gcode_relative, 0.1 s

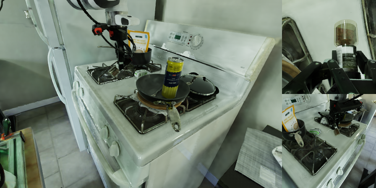R 533 153 112, 3 -2 -100, 38 92 -1, 39. Camera 227 -390 341, 53 66 -53, 79 -61 4

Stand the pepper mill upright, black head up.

G91 G1 X2.2 Y-1.4 Z2.1 A-2.9 B-5.8 C-0.4 S0.1
